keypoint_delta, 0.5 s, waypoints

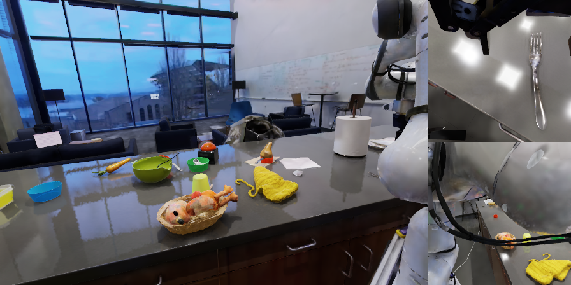R 724 299 785, -2 100 -2, 74 3 67, 88. Camera 424, -1 26 97, 100 6 0

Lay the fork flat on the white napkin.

R509499514508504504503497509
